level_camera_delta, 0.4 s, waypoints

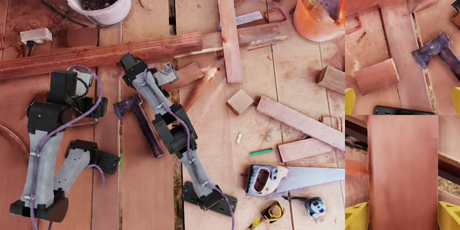R -42 1083 349, 41 89 20, 44 0 -90, 63. L -272 879 237, 8 91 40, 98 0 -19, 93. Camera 1097, 0 98 21, 100 0 0

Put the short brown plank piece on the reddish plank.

R505390505526497508459 L500500500500500500501
